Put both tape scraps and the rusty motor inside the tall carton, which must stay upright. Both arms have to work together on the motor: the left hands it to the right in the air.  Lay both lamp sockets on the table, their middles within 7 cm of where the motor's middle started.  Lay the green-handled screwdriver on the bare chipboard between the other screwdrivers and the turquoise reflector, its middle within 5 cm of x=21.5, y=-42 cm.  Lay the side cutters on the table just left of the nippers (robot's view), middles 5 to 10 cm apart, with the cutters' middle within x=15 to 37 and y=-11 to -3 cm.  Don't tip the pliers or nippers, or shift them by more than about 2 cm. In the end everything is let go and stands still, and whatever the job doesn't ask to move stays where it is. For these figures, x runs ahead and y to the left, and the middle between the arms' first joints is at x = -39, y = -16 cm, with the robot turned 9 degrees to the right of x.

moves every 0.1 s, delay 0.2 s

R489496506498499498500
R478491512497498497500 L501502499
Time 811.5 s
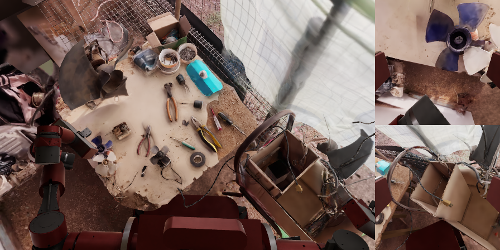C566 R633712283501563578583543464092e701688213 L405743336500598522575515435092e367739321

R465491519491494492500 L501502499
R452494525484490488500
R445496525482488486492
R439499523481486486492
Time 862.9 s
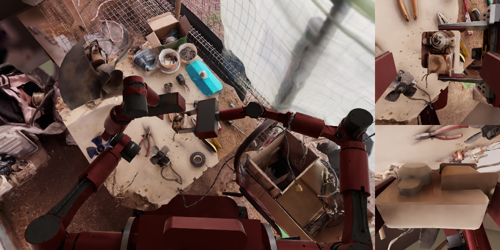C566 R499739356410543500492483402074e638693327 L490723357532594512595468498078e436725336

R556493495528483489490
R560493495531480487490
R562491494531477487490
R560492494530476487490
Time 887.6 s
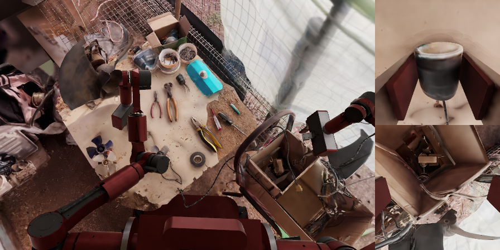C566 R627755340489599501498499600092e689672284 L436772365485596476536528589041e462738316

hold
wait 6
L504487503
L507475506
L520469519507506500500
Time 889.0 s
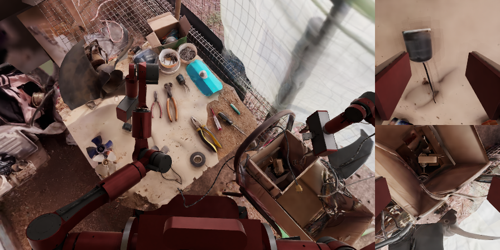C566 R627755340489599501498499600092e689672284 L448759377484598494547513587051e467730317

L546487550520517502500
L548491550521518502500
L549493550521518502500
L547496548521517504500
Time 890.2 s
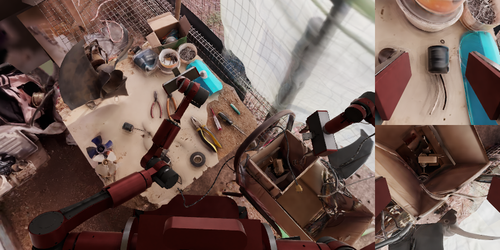C566 R627755340489599501498499600092e689672284 L495758424492577564587474543051e472734312

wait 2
L501512505
L502523510501500500500
L502527513
L503529513
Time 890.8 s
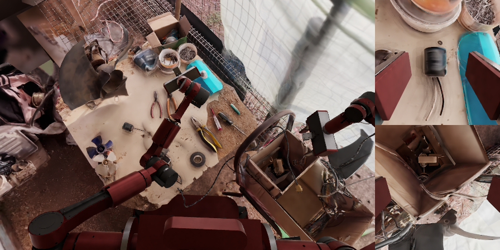C566 R627755340489599501498499600092e689672284 L496761427492576565586473542051e471734313

L502520510
L501513506
L500506503500500500460
L500501501500500500460
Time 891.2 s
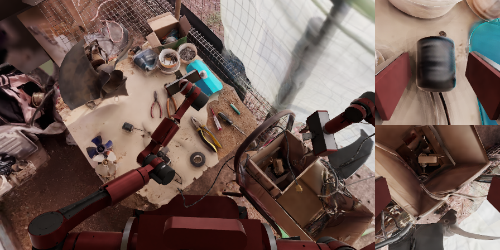C566 R627755340489599501498499600092e689672284 L497772431492576565587473542051e469734315

L500500500500500500466
L500500500500500500465
L500500500500500500465
hold
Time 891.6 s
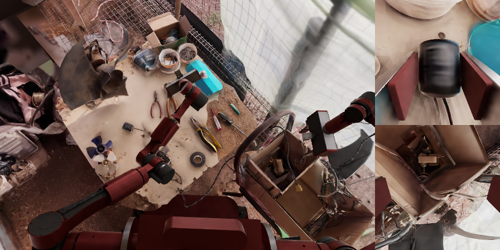C566 R627755340489599501498499600092e689672284 L497772431492576565587473542035e468734315

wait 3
L497489494
L494479487500499499490
L479478475497494496490
L466476465495490494490
L458482459494485491490
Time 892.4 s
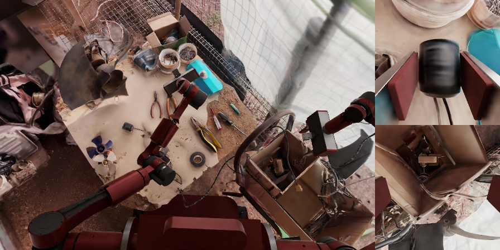C566 R627755340489599501498499600092e689672284 L492764426492577563584472546035e470736312

L454488458493483490490
L452490456492480489490
L452491455491477487490
L455492454490472486490
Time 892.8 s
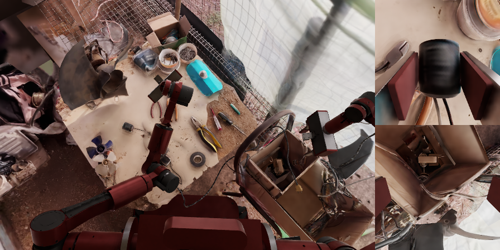C566 R627755340489599501498499600092e689672284 L469758406488586549561467572035e473739307

L457492453489468485490e497491508
L462495454488466487490e495490510
L465497455487464490490
L470500453488464497490
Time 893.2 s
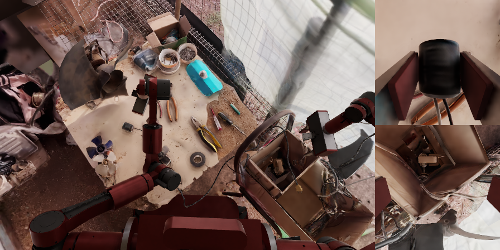C566 R627755340489599501498499600092e689672284 L453756388488595530518472594035e474737307

L473502452489464503490
L476508449491468514490
L479513447492472524490
L484520451494479527490e503538471
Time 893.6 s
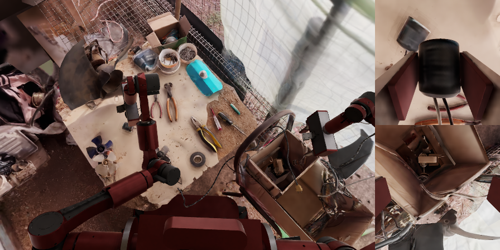C566 R627755340489599501498499600092e689672284 L438756368473596505466485593035e474738306

L487522457495486528490e497544469
L489524472497492520490
L490527484498496511490
L492521493499499505490
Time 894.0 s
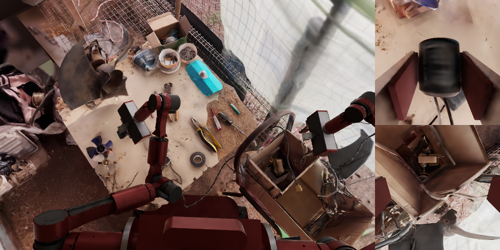C566 R627755340489599501498499600092e689672284 L432767349439579489451474583035e475751295

L495515498
L498508499500500501515e492508500
L499501500500500501515e493505503
L499500500500500500509
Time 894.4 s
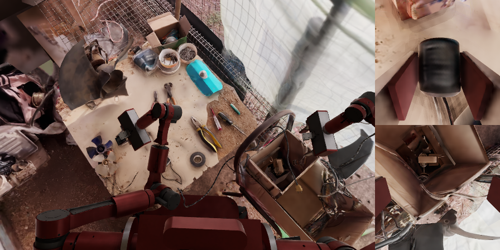C566 R627755340489599501498499600092e689672284 L430772349436576489452472583040e474756292

hold
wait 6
L505490500
L510479499
L512469499502501501500
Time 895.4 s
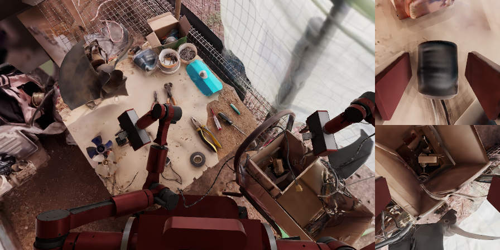C566 R627755340489599501498499600092e689672284 L430771348436576488451473583050e473756292

L514463500503502501500
L511470500503503501500e500492509
L506480500502502501500e496498507
L502491500
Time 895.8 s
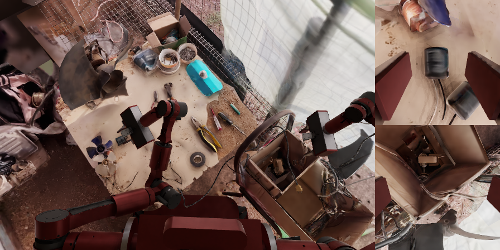C566 R627755340489599501498499600092e689672284 L436757348435576493455469584050e475752295

L501499500
hold
hold
hold
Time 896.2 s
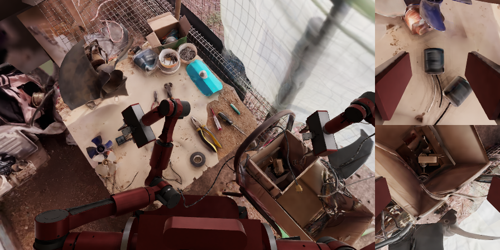C566 R627755340489599501498499600092e689672284 L437755348435575494455468584050e475751296

hold
hold
hold
hold
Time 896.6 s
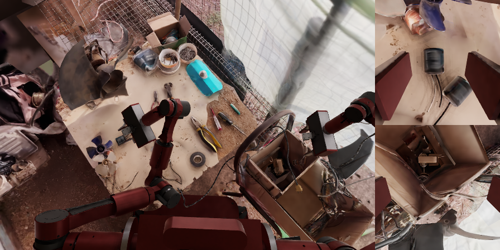C566 R627755340489599501498499600092e689672284 L437755348435575494455468584050e475751296

hold
hold
hold
hold
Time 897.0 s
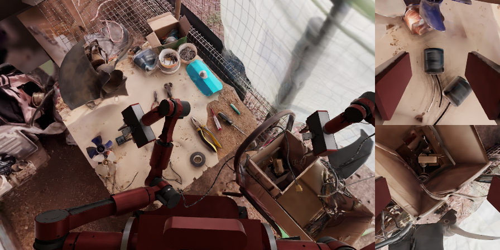C566 R627755340489599501498499600092e689672284 L437755348435575494455468584050e475751296

hold
hold
hold
hold
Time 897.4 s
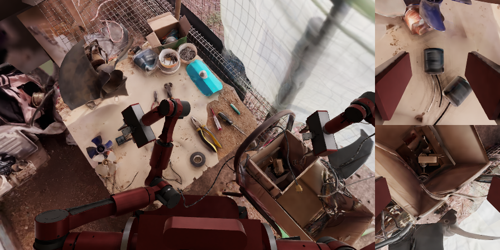C566 R627755340489599501498499600092e689672284 L437755348435575494455468584050e475751296

done
